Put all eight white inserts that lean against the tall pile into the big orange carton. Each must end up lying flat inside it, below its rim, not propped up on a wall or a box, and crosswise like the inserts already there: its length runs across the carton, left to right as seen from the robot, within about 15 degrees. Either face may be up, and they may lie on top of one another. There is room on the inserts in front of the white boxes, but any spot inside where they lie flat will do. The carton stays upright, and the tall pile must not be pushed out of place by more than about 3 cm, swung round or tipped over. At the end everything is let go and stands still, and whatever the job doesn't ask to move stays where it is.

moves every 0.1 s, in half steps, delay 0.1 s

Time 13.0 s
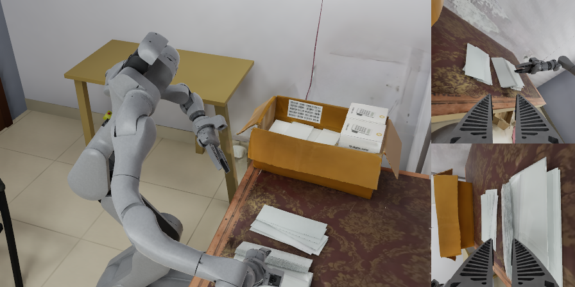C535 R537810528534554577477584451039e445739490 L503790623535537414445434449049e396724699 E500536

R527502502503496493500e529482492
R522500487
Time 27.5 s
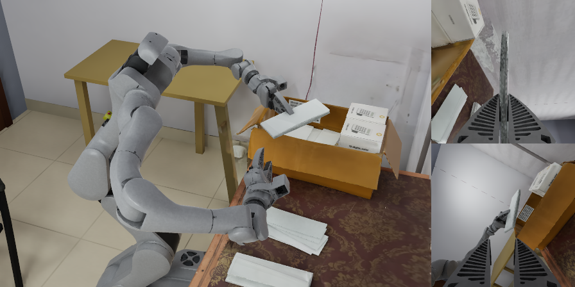C535 R536735572521499598546588491049e441711476 L569741643550515415495402480015e451706731 E500536

L559536606508452527500
L562534608507452525500
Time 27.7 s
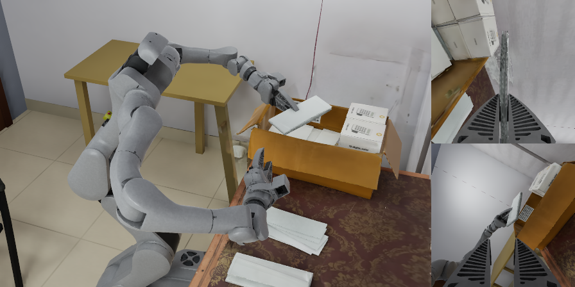C535 R536735572521499598546588491049e441711476 L575743653561523424509403478015e446704731 E500536

L559530604507454525500
Re497512503 L557526603507454523500
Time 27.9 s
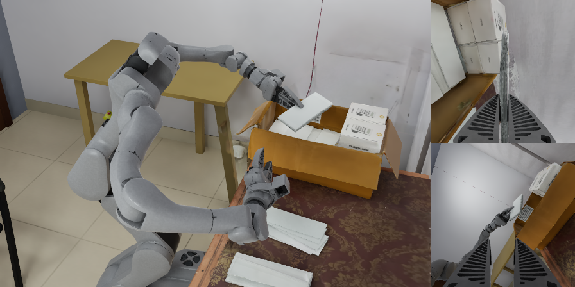C535 R536735572521499598546588491049e441711476 L580745661569528433518404478015e442703731 E500536

Re495512503 L546520580504464520500e489512496
R490520502501500506500 L536514562503472514500e499518496
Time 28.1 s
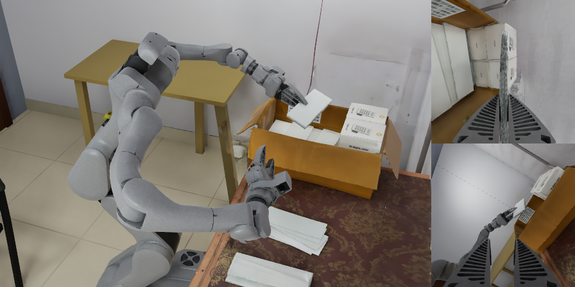C535 R537732571521498598549587491049e441711476 L586748671576536446529407479015e440702731 E500536

R496504501 L533500548502478508500
R502494500 L525502542502480508500
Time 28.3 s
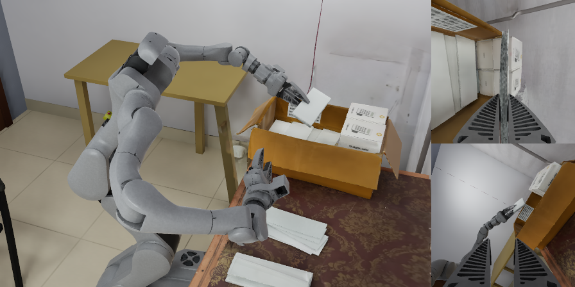C535 R535736572521499598546589491049e441712476 L591750679579542455538409482015e440704731 E500536

R502496500 L516502525503490503500
L506498509e502512498
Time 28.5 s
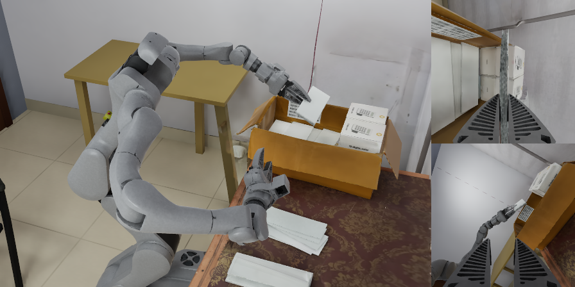C535 R536735572521499598546588491049e441712476 L593750682580544460541410483015e441704731 E500536

L503498503e500514498
L503498503
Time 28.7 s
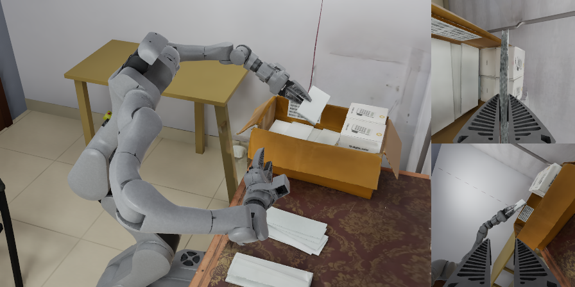C535 R536735572521499598546588491049e441712476 L593750682580544460541410484015e441704731 E500536

L501502504
L501504504
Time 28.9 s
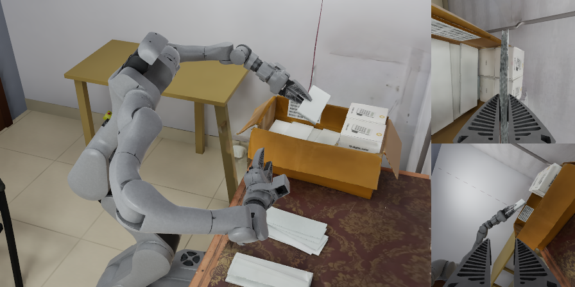C535 R536735572521499598546588491049e441712476 L593750682581544461541410484015e441705731 E500536

L501502504
hold
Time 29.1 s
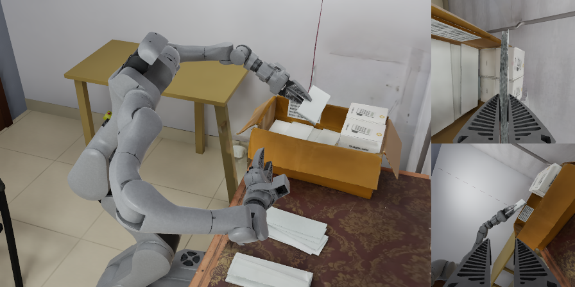C535 R536735572521499598546588491049e441712476 L593750682581544461541410483015e441705731 E500536

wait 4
L502518498501498506500
L503536495504498511500
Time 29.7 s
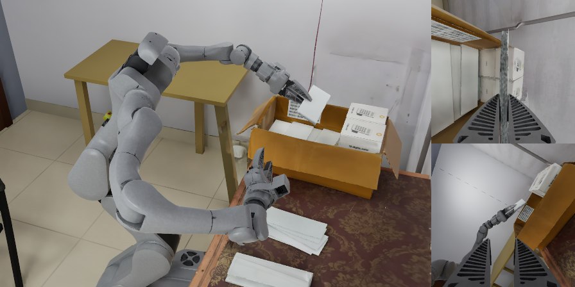C535 R536735572521499598546588491049e441712476 L593751683580545461542411483015e442705731 E500536

L510570492508498521500
L516598486512496528500e568500502
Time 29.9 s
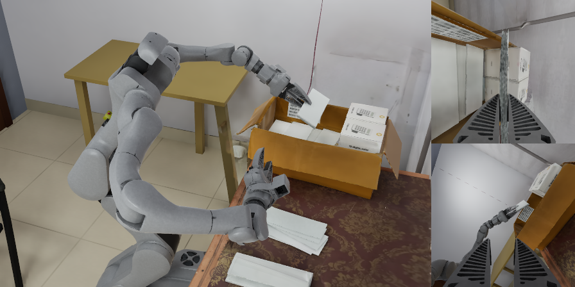C535 R536735572521499598546588491049e441712476 L593757682578550463547414481015e444705731 E500536

L520598488511498524500e569510498
L527578494509498514500
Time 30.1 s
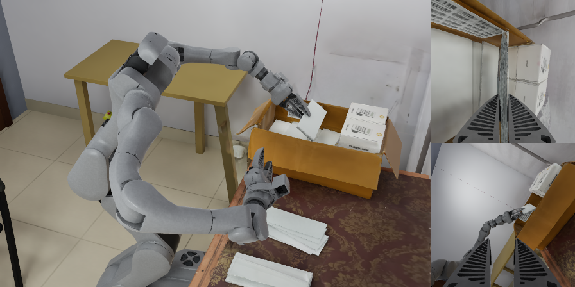C535 R536735572521499598546588491049e441712476 L594769681572560465556420478015e451704731 E500536

L523564501506498509500
L516550501
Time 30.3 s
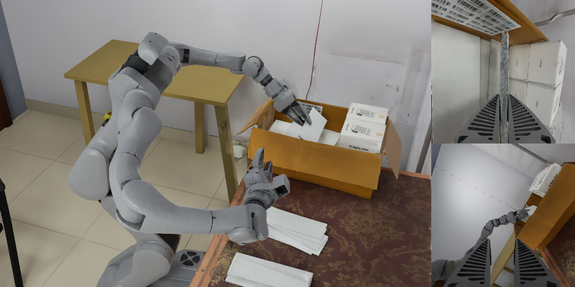C535 R536735572521499598546588491049e441712476 L595778680568565467561424476015e457705731 E500536

L513534501e511528494
L509522502e503536493
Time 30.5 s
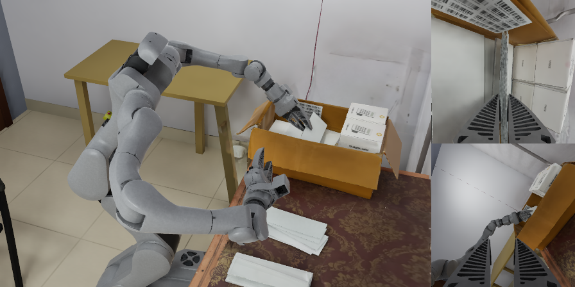C535 R536735572521499598546588491049e441712476 L596782680568566468561425476015e459704730 E500536

L508500500
hold
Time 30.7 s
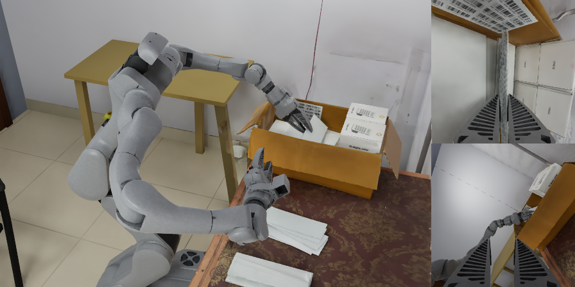C535 R536735572521499598546588491049e441712476 L597785680568566468561425476015e459708730 E500536

hold
hold
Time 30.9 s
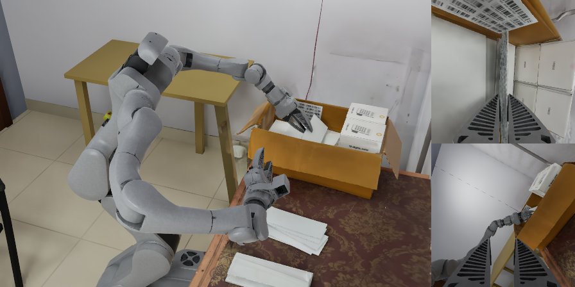C535 R536735572521499598546588491049e441712476 L597785680568566468561425476015e459709730 E500536

L500500500500500502521
L500500500500500502521
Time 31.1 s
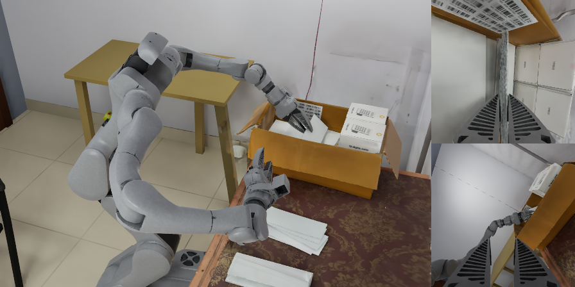C535 R536735572521499598546588491049e441712476 L597785680568566468561425476019e459709730 E500536

L502498500500500500512
hold
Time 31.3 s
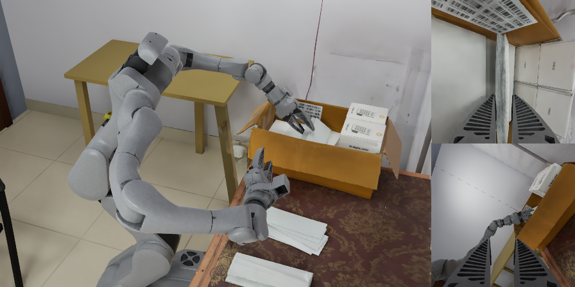C535 R536735572521499598546588491049e441712476 L597785680568566469561425476034e459708730 E500536

hold
hold
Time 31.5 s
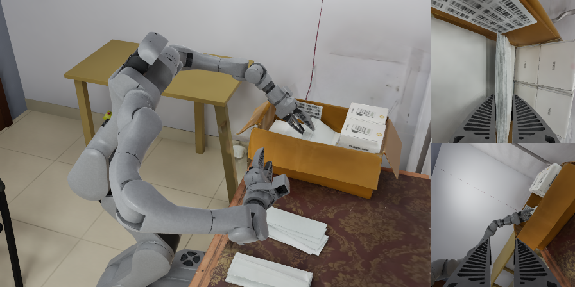C535 R536735572521499598546588491049e441712476 L597785680568566469561425476034e459708730 E500536

hold
L491510504501500506500
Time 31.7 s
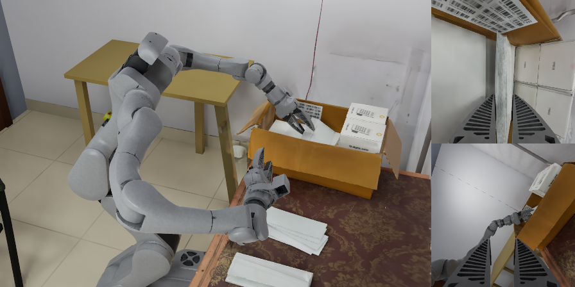C535 R536735572521499598546588491049e441712476 L597785680568566468561425476034e460708730 E500536

L479518508504500511500
L466520515507500515500
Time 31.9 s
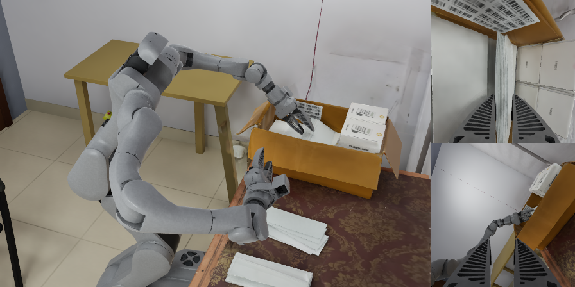C535 R536735572521499598546588491049e441712476 L596786681566568469563427475034e460708730 E500536

L457520517508500517500e492502502
L454514516505502515500e484504501
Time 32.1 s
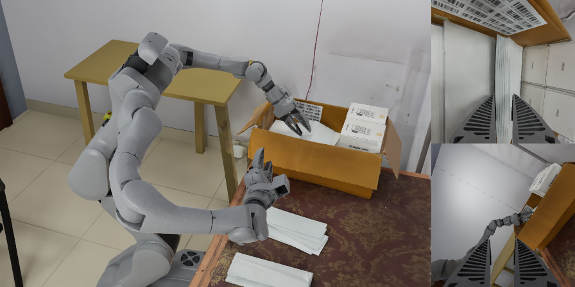C535 R536735572521499598546588491049e441712476 L594787682564571470566430474034e460707730 E500536

L460500515504502511500
L471478506500500502500
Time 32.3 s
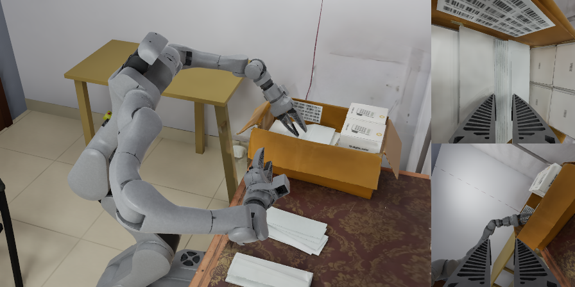C535 R536735572521499598546588491049e441712476 L589788685559576472570435472034e458707730 E500536

L480460500497500495500
L489432498493500487500
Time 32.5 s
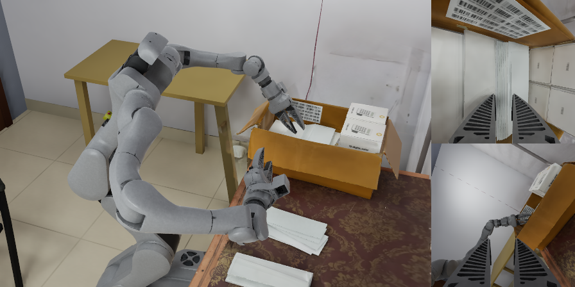C535 R536735572521499598546588491049e441712476 L587785685560575472570434472034e455708730 E500536

L497406497492500479500
L502392491488500472500
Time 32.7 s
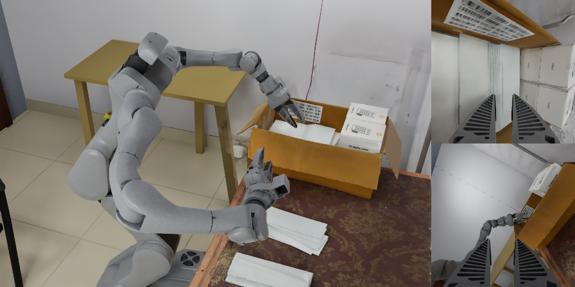C535 R536735572521499598546588491049e441712476 L587776685565570470566429474034e450709730 E500536

L506388489485500466500e439522491
L505408493486500472500e451520490
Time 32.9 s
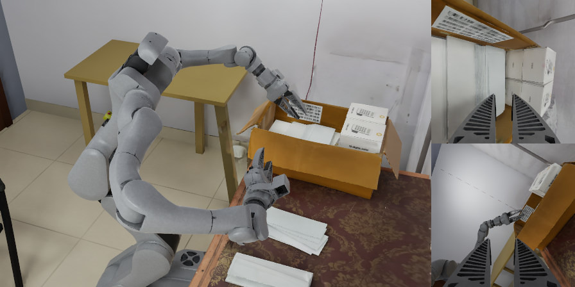C535 R536735572521499598546588491049e441712476 L588767685570564468560423476034e445711730 E500536

L501432494489500478500
L501462496493500487500
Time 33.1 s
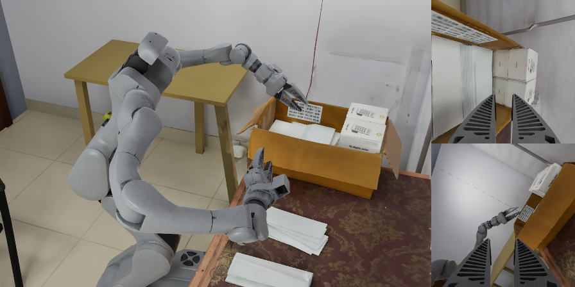C535 R536735572521499598546588491049e441712476 L589756684576555466551416481034e440713729 E500536

L498488498
hold
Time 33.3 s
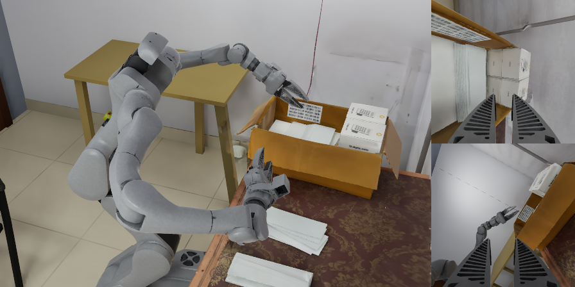C535 R536735572521499598546588491049e441712476 L589752684579549464547413483034e438714728 E500536

hold
hold
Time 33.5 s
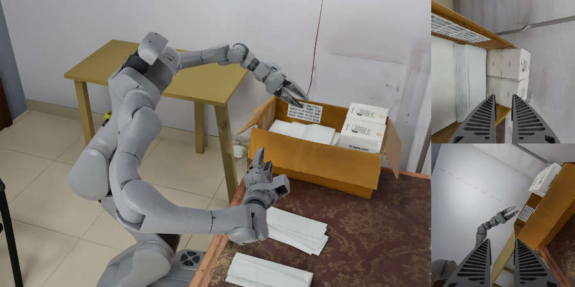C535 R536735572521499598546588491049e441712476 L589752684579549464547413483034e438715728 E500536

hold
hold
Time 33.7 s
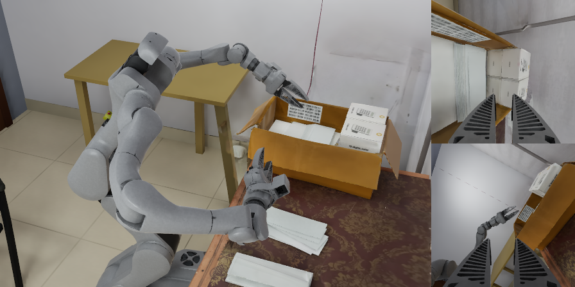C535 R536735572521499598546588491049e441712476 L589752684579549464546413483034e438715728 E500536

hold
hold
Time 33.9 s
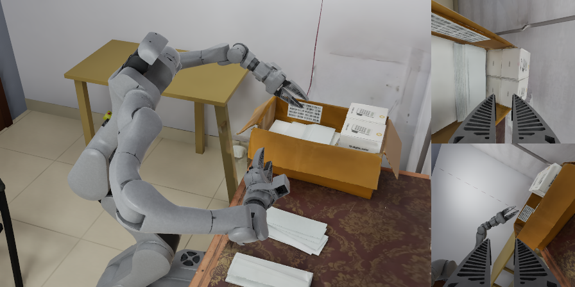C535 R536735572521499598546588491049e441712476 L589752684579549464546413483034e437715728 E500536

hold
hold
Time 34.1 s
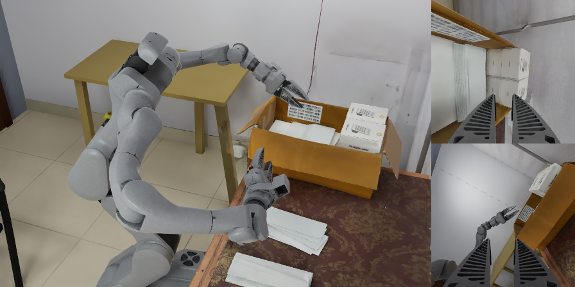C535 R536735572521499598546588491049e441712476 L589752684579549464546413483034e437715728 E500536

hold
hold
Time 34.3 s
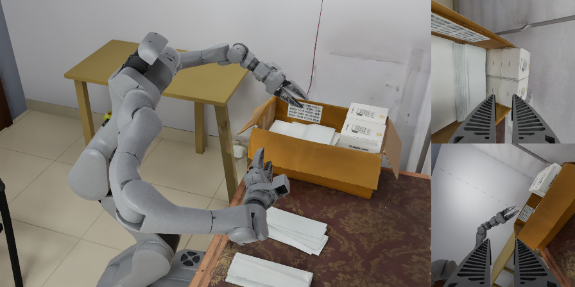C535 R536735572521499598546588491049e441712476 L589752683579549464546413483034e437715728 E500536

hold
hold
